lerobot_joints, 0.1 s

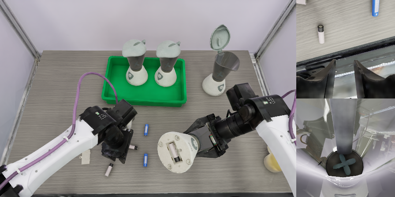R joints 11 80 77 -84 -45 73, 191 -124 249, -9 70 -71, -89 -38 -26, 62. L joints -41 91 75 -67 5 -28, 183 98 126, 2 -15 -99, -24 -96 14, 28. Camera -3 7 850, 50 -1 -86, -1 -100 1
{"right_j1.pos": 10.6, "right_j2.pos": 79.8, "right_j3.pos": 76.5, "right_j4.pos": -83.7, "right_j5.pos": -44.5, "right_j6.pos": 73.0, "right_grip.pos": 70, "left_j1.pos": -41.4, "left_j2.pos": 91.0, "left_j3.pos": 75.0, "left_j4.pos": -67.3, "left_j5.pos": 5.3, "left_j6.pos": -28.4, "left_grip.pos": 31}

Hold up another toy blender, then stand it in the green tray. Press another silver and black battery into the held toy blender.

{"right_j1.pos": 10.6, "right_j2.pos": 79.8, "right_j3.pos": 76.5, "right_j4.pos": -83.7, "right_j5.pos": -44.5, "right_j6.pos": 73.0, "right_grip.pos": 24, "left_j1.pos": -39.2, "left_j2.pos": 94.7, "left_j3.pos": 71.6, "left_j4.pos": -66.8, "left_j5.pos": 2.5, "left_j6.pos": -20.9, "left_grip.pos": 31}
